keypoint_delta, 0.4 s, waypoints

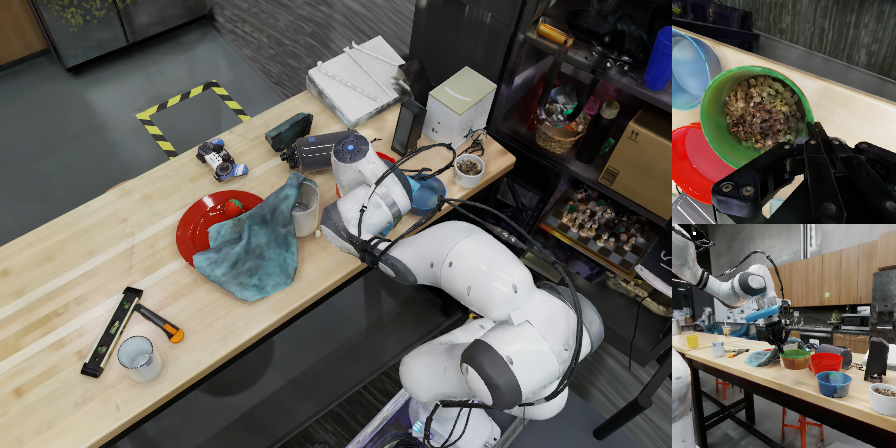R 77 1125 791, 14 97 20, -57 25 -78, 3. Camera 1246, 0 82 57, 100 0 0

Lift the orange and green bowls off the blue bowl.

R483541499500503493505500500
